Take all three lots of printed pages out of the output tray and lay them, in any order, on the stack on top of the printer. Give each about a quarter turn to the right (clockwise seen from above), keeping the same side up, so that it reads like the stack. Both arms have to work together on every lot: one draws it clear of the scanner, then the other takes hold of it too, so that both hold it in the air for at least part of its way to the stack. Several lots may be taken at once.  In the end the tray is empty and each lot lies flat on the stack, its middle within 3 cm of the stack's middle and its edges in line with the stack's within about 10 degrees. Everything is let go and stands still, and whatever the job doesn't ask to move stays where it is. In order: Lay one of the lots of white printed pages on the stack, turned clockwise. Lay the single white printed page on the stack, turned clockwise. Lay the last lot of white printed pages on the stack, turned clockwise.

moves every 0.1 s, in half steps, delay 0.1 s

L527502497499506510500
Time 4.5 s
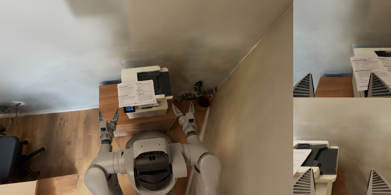C568 R558761346490537592599497511119e555709183 L429760333490535593599499512119e462710172

L553502492496514518500
L576512486495522526500e423466473
L584514485494524532500e412472476
L592522484494528532500
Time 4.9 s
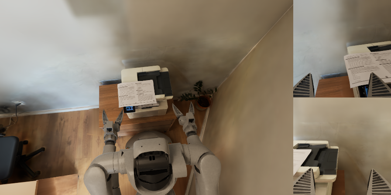C568 R558761346490537592599497511119e555709183 L439760332493536593599513502119e455706170

L586524486495528530500
L580528487495528530500
L576530488494528532500
L569532492496528532500
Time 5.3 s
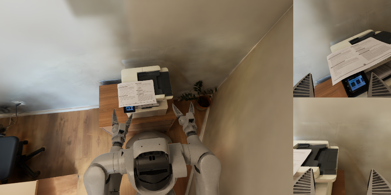C568 R558761346490537592599497511119e555709183 L453764330502538592594531485119e445705168

L563532495497526530500
L561536497497526530500e480530516
L561542497497528530500
L559554499496526532500
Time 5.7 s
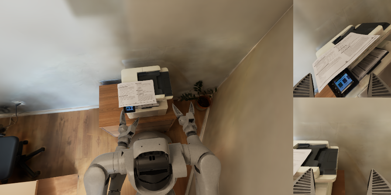C568 R558761346490537592599497511119e555709183 L466770329510542590580550468119e440709171

L558560501498526532500
L554570500498526532500
L554578500498524532500
L546582501498522534500
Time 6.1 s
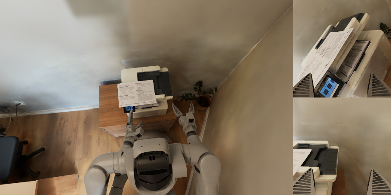C568 R558761346490537592599497511119e555709183 L479783328517547587557567453119e436719176

L538584502498522534500
L527582509498520536500
L521582512498518538500
L513582532498514538500
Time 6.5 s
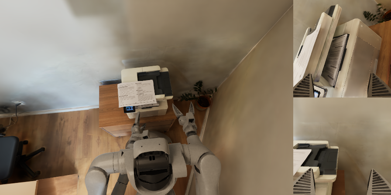C568 R558761346490537592599497511119e555709183 L486800328517553583531578445119e436729184

L509584547498512538500
L502570557498508532500
L498558556497506528500
L497540544498504520500
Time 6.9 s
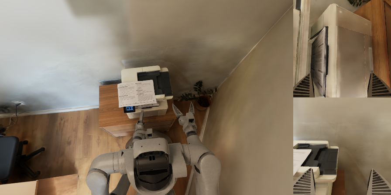C568 R558761346490537592599497511119e555709183 L488814335511557581509581442119e439739194

L498528534498502514500
L500516518499500508500
L501504508
hold
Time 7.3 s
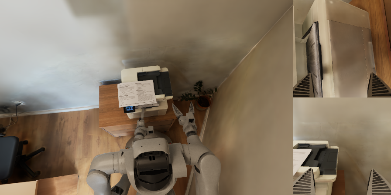C568 R558761346490537592599497511119e555709183 L488821341506560580499580440119e443745201

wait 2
L501512506
L501524510
L500524514
L496522514
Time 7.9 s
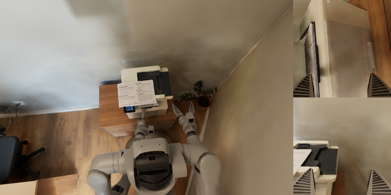C568 R558761346490537592599497511119e555709183 L488823342505560580498580440119e443746203

L497516512
L497510510
L499506510
L499504510
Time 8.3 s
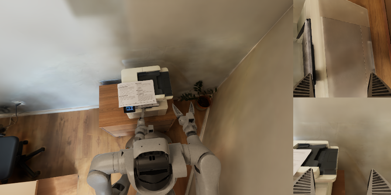C568 R558761346490537592599497511119e555709183 L488826344505560580498580440119e443747205

L499502510
L499502510
L499504510
L499504510
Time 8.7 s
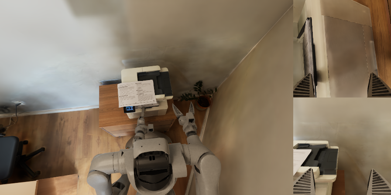C568 R558761346490537592599497511119e555709183 L488826346505559580498581441119e444748207

L497504510
L497504510
L499504506
L500504502
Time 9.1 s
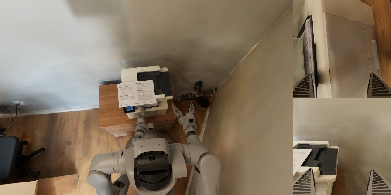C568 R558761346490537592599497511119e555709183 L487826348505559580498581441119e444749208

L500504500
L500504500
L500504500
L500504498
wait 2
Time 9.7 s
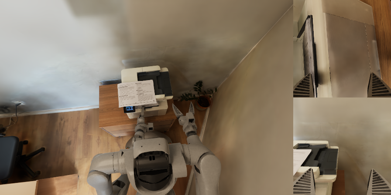C568 R558761346490537592599497511119e555709183 L487826349505559580498581441119e444749208

hold
L500500500
L500496500
L500494498
L500492498
L500496496
L500498496
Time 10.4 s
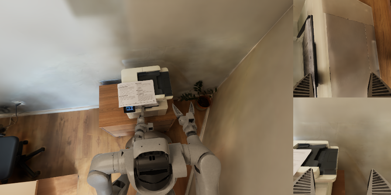C568 R558761346490537592599497511119e555709183 L487826348505560580499580440119e444749208

L500504496
L500510498
L500508498
L500506498
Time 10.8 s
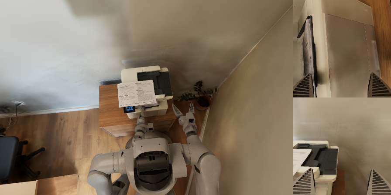C568 R558761346490537592599497511119e555709183 L487826348505559581499581441120e444749208

L500506496
L500506496
L499506494
L499504492
L500504486
L500504482
L502502478
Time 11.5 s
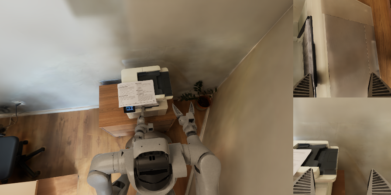C568 R558761346490537592599497511119e555709183 L487826348505559581499581441120e444748208

L503502476
L503502474
L503502476
L505500476
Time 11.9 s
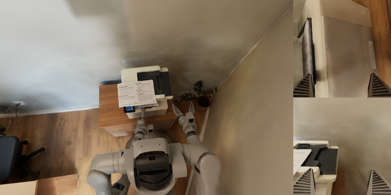C568 R558761346490537592599497511119e555709183 L487826344505559581499581441120e443747205

L505500476
L502494480
L502490486
L502488486
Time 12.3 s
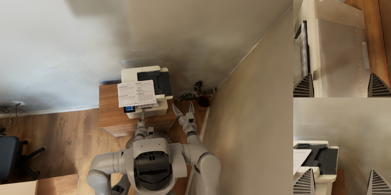C568 R558761346490537592599497511119e555709183 L488828340506560580499580440120e443746202

L502488486
L504488486
L504488486
L502488486
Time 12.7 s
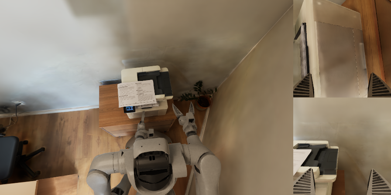C568 R558761346490537592599497511119e555709183 L488827336506560580499580440120e443744200

L502488486
L504488486
L504488486
L501490488
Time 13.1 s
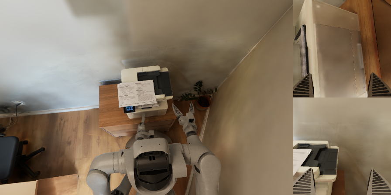C568 R558761346490537592599497511119e555709183 L489827333506560580499580440120e443743198

L501490492
L502478504514502500500
L502468516526502499500
L500470520532502498500
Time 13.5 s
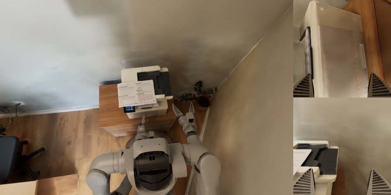C568 R558761346490537592599497511119e555709183 L489824332506557582499582443120e442741196

L497468528536502498500
L498462540540502498500
L501460548541502497500
L500458554539502496500
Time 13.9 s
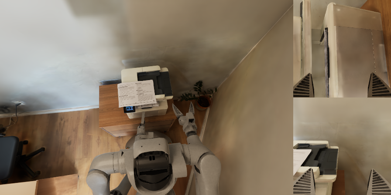C568 R558761346490537592599497511119e555709183 L489817338508532595501595468120e440744200

L500458556536502498500
L502474538520502500500
L502488518506500501500
L501492506
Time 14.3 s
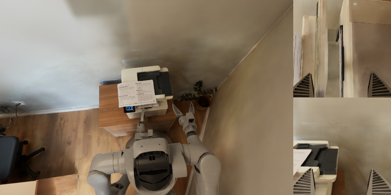C568 R558761346490537592599497511119e555709183 L489812346509514599502599486120e441748207

L502492504
L502492502
L502492502
L502492502
L502494502
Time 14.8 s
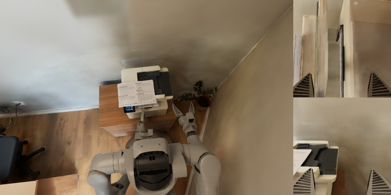C568 R558761346490537592599497511119e555709183 L489811346509514599502599486120e441748208

L504496500
hold
hold
hold
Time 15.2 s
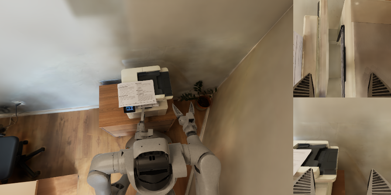C568 R558761346490537592599497511119e555709183 L489811347509513599502599486120e441748208

hold
L499512494488500501500
L497522490474500501500
L496526483466498502500
L496526481461498504500
L496524479461498504500
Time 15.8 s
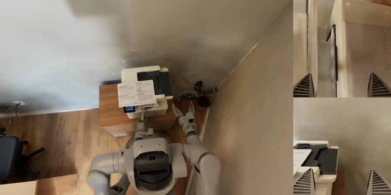C568 R558761346490537592599497511119e555709183 L489816345508532594500595468120e440746204

L496520481461498504500
L498518484466498502500
L497512488472498501500
L501506494484500500500
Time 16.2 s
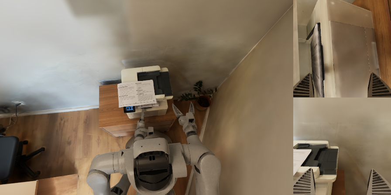C568 R558761346490537592599497511119e555709183 L488821341506556583499583444120e441745201

L504498502
L504498502
hold
hold
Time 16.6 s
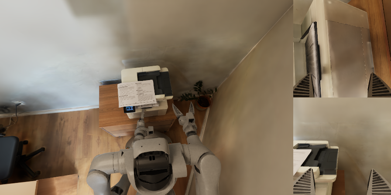C568 R558761346490537592599497511119e555709183 L488821341506560580499580440120e442745202

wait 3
L500508500
L500518498
L500526500
L498528504
L495520506
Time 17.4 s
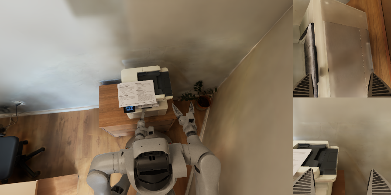C568 R558761346490537592599497511119e555709183 L488823341506559580498580441120e442745202

L497514508
L497508508
L495506508
L495508508
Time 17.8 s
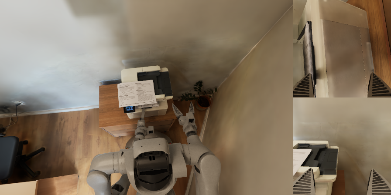C568 R558761346490537592599497511119e555709183 L488825343506559580498581441120e442747204

L497510506
L497508506
L495508506
L495508506
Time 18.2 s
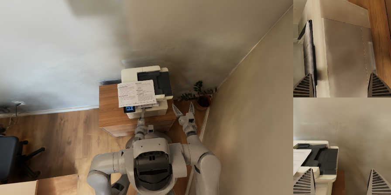C568 R558761346490537592599497511119e555709183 L488825345506559580498581441120e442747206

L497510506
L497510506
L495508508
L495508508
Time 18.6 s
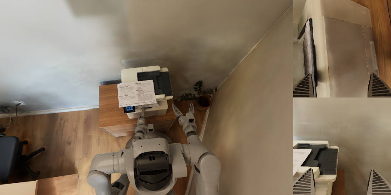C568 R558761346490537592599497511119e555709183 L488826346506559580498581441120e443748207

L495508506
L497508506
L497508506
L498508504
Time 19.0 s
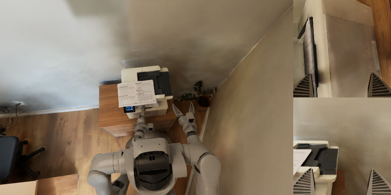C568 R558761346490537592599497511119e555709183 L488826348506559580498581441120e443749208

L496508500
L496508498
L496508496
L496508496
L496508496
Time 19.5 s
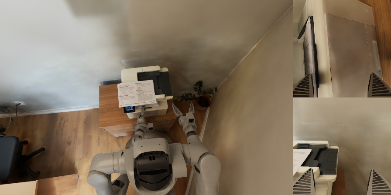C568 R558761346490537592599497511119e555709183 L487826349506559580498581441120e443749209

L498506498
L498504498
L498504498
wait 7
L500498500
L500494500
L500490498
L500488496
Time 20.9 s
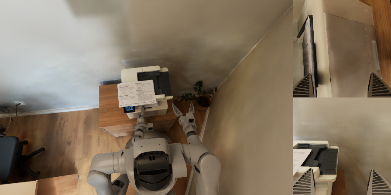C568 R558761346490537592599497511119e555709183 L487826349506560580499580440120e443749209

L502484484
L505482474
L506486466
L506490464
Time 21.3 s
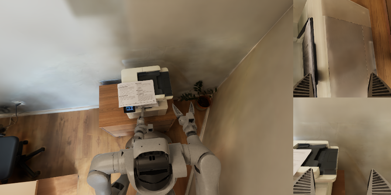C568 R558761346490537592599497511119e555709183 L487825345506560579499580440120e442748206

L505496474
L504500484
L502502496
L502504500
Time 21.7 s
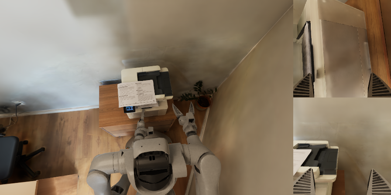C568 R558761346490537592599497511119e555709183 L488826340506560580499580440120e442746203

L501500506
L501496512
L500494514
L498494514
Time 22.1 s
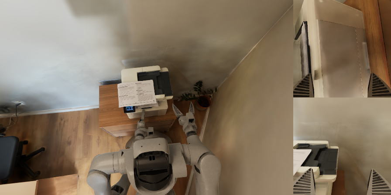C568 R558761346490537592599497511119e555709183 L488827340506560579498580440120e442746203

L499494512
L501496512
L503496508
L501496506
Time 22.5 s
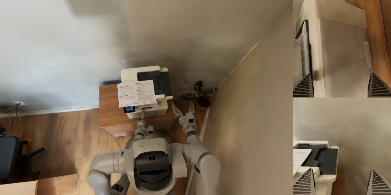C568 R558761346490537592599497511119e555709183 L488827342506560580498580440120e442746204

L502494504
L502494504
L502494504
L502494504
L502494504
L502494504
L502496504
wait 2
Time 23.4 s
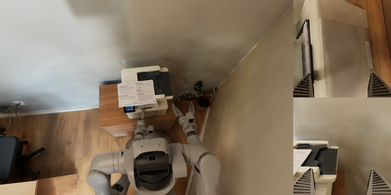C568 R558761346490537592599497511119e555709183 L488826342506560580499580440120e442747204

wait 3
L500500504
L499500506
L499502506
L499504506
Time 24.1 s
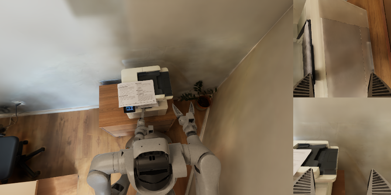C568 R558761346490537592599497511119e555709183 L488826343506559580499580441120e442747205

L498504504
L498504504
L496506504
L496506504
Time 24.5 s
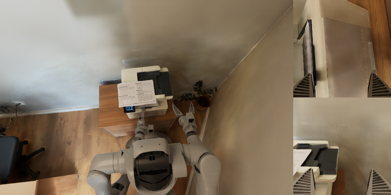C568 R558761346490537592599497511119e555709183 L488826344506559580498580441120e442747206

L496506500
L498506498
L498506498
L496504498
L496504498
L498504498
L498504498
L498504498
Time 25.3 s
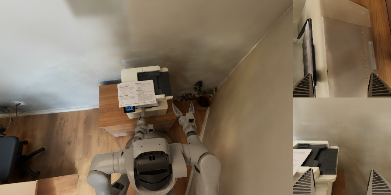C568 R558761346490537592599497511119e555709183 L488826345506559580498580441120e442748206

hold
hold
hold
hold
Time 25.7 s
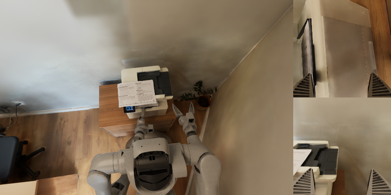C568 R558761346490537592599497511119e555709183 L488826345506559580498580441120e442748206

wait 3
L500502500
L500504504
L499504506
L499504506
L500504504
L500504504
